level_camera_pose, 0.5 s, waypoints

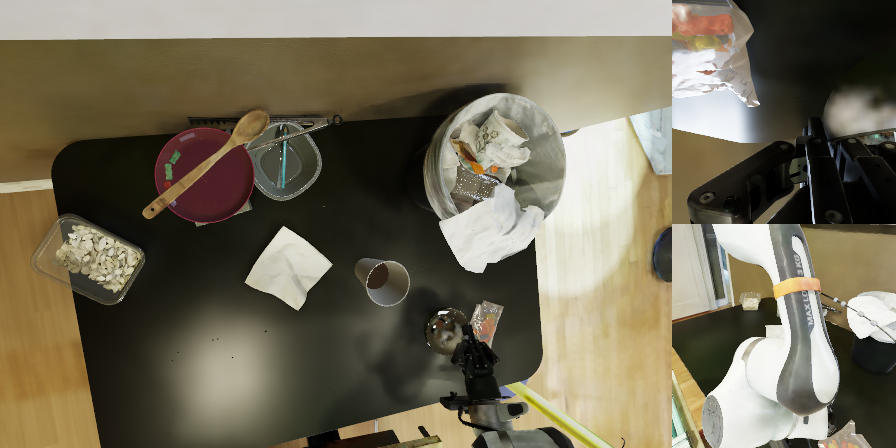R 513 767 -324, 6 57 82, -99 -9 14, 7. Camera 840, 21 98 -5, 98 -21 0
R628692169506557582401491514007

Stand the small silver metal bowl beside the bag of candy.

R629696167509555583401493515000
